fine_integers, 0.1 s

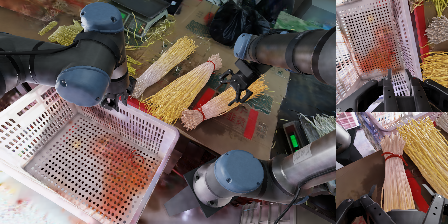R 277 -519 109, -2 58 -81, 100 3 0, 87. L 351 -95 174, 2 -7 -100, 38 -92 7, 29. Camera 9 1 690, 42 -38 -83, -46 -87 17
27700,-51882,10934,-18299,-18903,-5891,8686,35074,-9546,17365,30154,5993,42,2930

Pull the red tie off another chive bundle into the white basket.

27708,-51883,10938,-18281,-18901,-5871,8743,35393,-20049,17084,30390,4181,-315,2929
